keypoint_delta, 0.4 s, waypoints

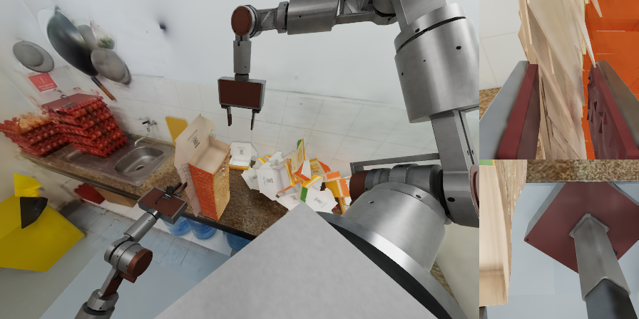R 7 312 533, 0 100 -7, 95 -2 -32, 84. L -247 550 422, 34 16 93, 92 15 -36, 16. Base. Head -36 43. Camera 951, 0 68 73, 100 -1 0

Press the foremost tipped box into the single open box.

R524644568571519499565459485 L500500500496499502504501498 B500500500 E501500
